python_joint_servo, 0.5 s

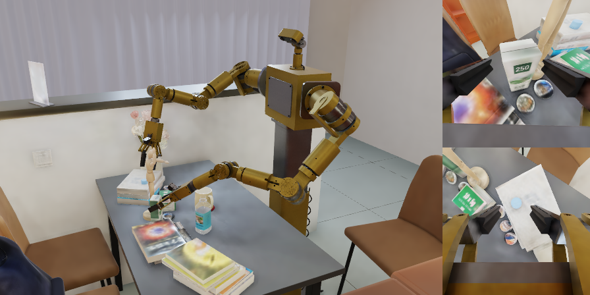R joints -29 87 95 -49 3 94 -25, 650 -172 161, 25 18 -95, 58 -82 0, 59. L joints 47 77 -42 -67 -26 38 -14, 673 114 97, 62 -55 -56, -67 -74 -1, 90. Camera 936 1679 934, -32 -88 -34, -94 34 0
right.servo_j([-0.511, 1.522, 1.666, -0.848, 0.050, 1.636, -0.435])
right.gripper.move(0.059)
left.servo_j([0.822, 1.338, -0.737, -1.178, -0.450, 0.662, -0.239])
left.gripper.move(0.090)

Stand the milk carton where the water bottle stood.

right.gripper.move(0.060)
left.servo_j([0.821, 1.347, -0.739, -1.176, -0.432, 0.666, -0.252])
left.gripper.move(0.017)
